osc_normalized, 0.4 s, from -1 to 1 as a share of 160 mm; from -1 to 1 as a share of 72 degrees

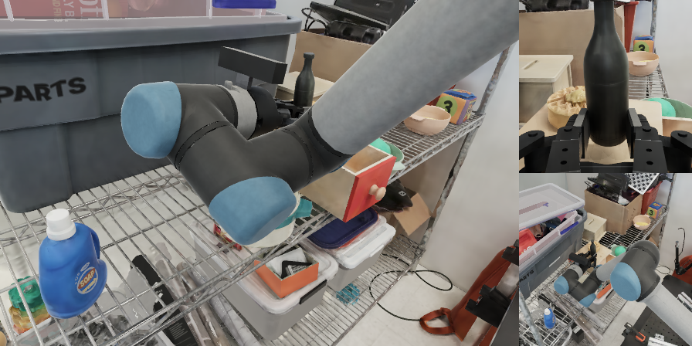R 715 -52 153, 17 -96 -21, -99 -17 -2, 27. Camera 357 366 356, 61 -60 -52, -66 -75 8

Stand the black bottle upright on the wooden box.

[-0.006, 0.023, -0.109, 0.001, -0.013, -0.001, 1.00]
